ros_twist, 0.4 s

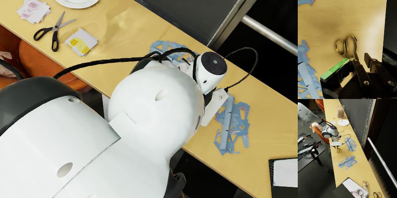R 407 -429 66, -1 1 -100, -75 66 1, 23. Camera 156 -197 852, 34 -16 -93, -5 -99 15

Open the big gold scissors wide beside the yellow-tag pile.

twist: {linear: {x: -0.007, y: -0.007, z: -0.029}, angular: {x: 0.00, y: 0.00, z: -0.02}}
gripper: {position: 0.023}
